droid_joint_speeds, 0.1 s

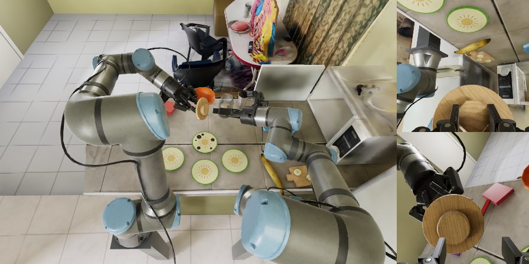R joints 70 -114 146 -141 -25 -21, 406 -54 291, 46 80 -39, 44 -59 -68, 66. L joints -82 -106 -92 -127 44 -30, 436 35 278, -45 -79 -42, 88 -48 -4, 34. Camera -191 47 997, 57 -2 -82, -1 -100 1

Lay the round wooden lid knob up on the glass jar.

[-0.32, 0.04, 0.07, 0.00, -0.76, 0.76, 0.25, 0.00, 0.00, 0.00, 0.00, 0.00, 0.00, 1.00]
